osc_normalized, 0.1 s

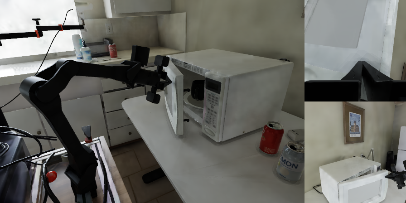R 415 157 271, 90 23 -38, 36 10 93, 0. Camera 56 -463 517, 36 83 -42, 90 -43 -6

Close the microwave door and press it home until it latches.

[0.104, -0.040, 0.002, -0.004, 0.005, -0.035, 1.00]
